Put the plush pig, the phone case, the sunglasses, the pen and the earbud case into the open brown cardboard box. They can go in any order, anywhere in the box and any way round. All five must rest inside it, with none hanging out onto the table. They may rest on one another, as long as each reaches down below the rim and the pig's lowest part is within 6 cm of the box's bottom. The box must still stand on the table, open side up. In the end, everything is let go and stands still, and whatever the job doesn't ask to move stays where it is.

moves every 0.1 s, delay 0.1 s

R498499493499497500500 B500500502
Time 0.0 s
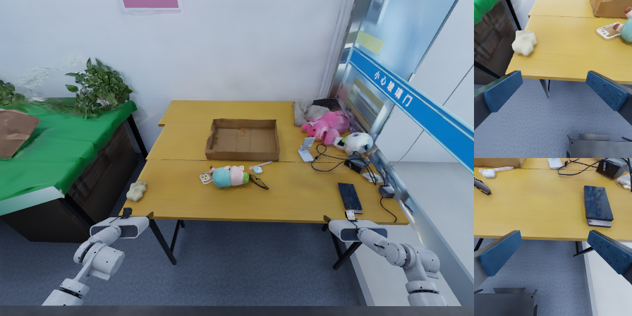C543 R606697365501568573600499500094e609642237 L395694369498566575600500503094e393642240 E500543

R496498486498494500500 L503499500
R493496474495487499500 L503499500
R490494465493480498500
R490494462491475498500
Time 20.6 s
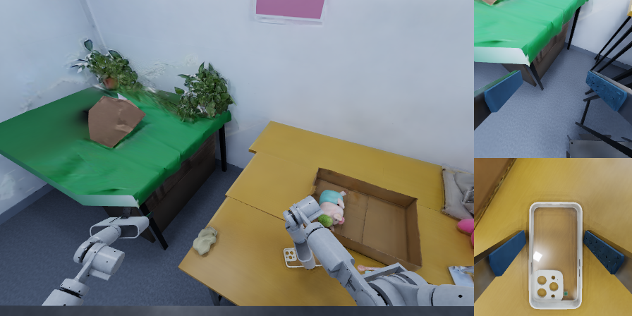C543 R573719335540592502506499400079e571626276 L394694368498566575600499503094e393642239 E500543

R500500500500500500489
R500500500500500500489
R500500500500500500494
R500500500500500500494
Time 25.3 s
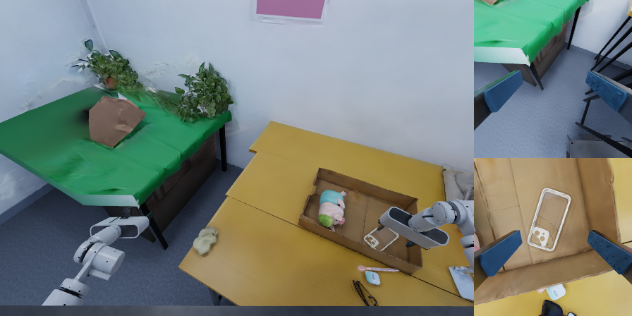C543 R651696340517595526583500444094e647624254 L394694368498566575600500503094e393642239 E500543

R472499447493469503500
R472502448492469502500
R471504448492469501500
R471504446492469501500
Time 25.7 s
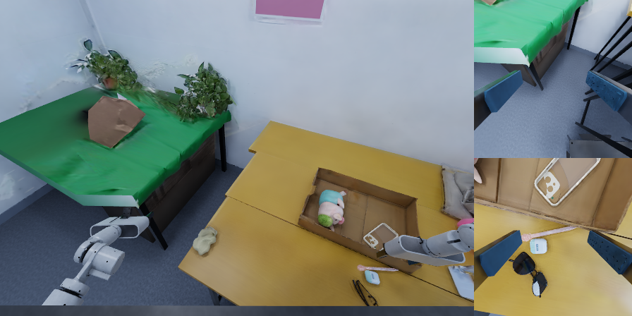C543 R639696318503598519599500489094e660615240 L394694368498566575600500503094e393642239 E500543

R470505445493471500500
R469506444494473499500
R472506449495481499500
R480504442496485498500e528419545 Le502490500
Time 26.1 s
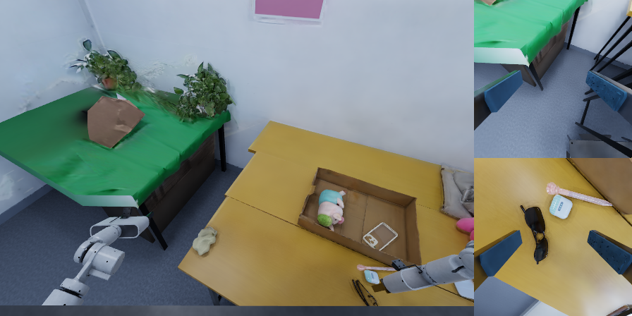C543 R624699302496599512597501524094e669601241 L394694368498566575600500503094e393641239 E500543

R488505443496490498500e515441530 Le502490500
R492507454497494499500e507465520
R497504478e503486510
L500503500
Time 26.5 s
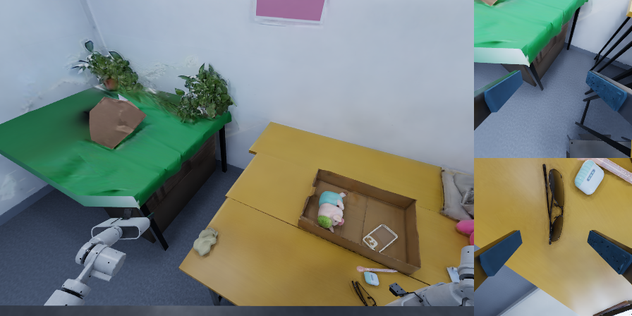C542 R621706285496600507595501531094e674590250 L397698371499566575600499502094e394644242 E500543

L500502500
hold
hold
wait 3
R501505502507499502480
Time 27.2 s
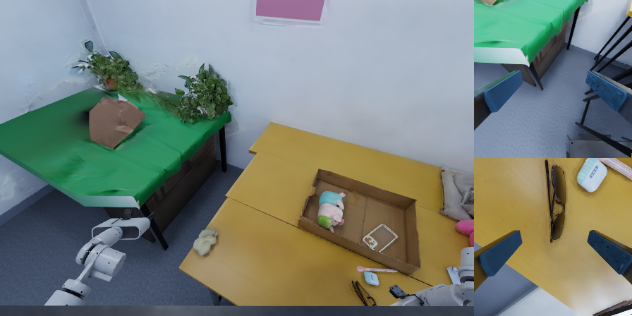C542 R621706286496600508595501531094e675589249 L397698371499566575600500502094e394644242 E500543

R502510504513498504480
R503518504519497506489
R503524505524496508500
R502530498513496504500
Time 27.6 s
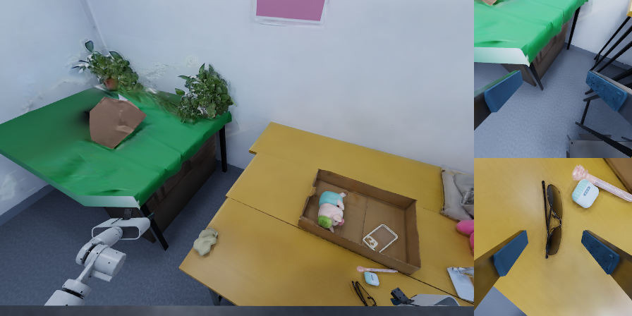C542 R622713290487592537594500533076e675590244 L397698371499566575600500502094e394644242 E500543

R499533495502497501500
R499523500e493516503
R499514500
R500506499
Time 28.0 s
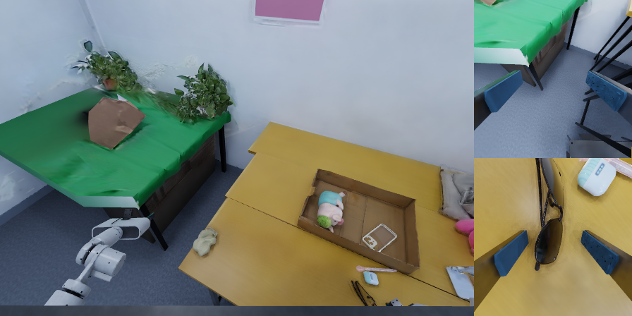C542 R623723289486591538594500535076e673595240 L397698371499566575600499502094e394644242 E500543

hold
hold
hold
R499500500500500500460
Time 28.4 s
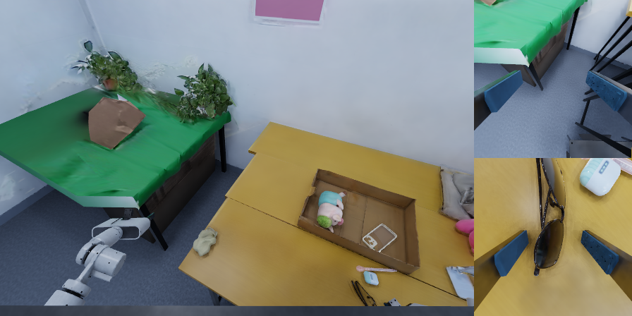C542 R623724290486591538594499535076e673596241 L397698371499566575600499502094e394644242 E500543

R500500500500500500460
R500499500500500500460
R500499500500500500460
R500500500500500500463
